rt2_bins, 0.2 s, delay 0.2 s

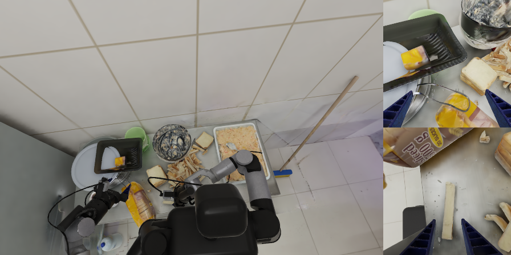R 146 169 55, -12 53 -84, 98 -6 -18, 38. L 241 418 239, 74 -31 -59, -37 -93 3, 103. Camera 56 55 1244, 42 -2 -91, -8 -100 -1

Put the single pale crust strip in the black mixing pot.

0 128 128 127 128 128 128 161 128 128 128 128 128 128 0
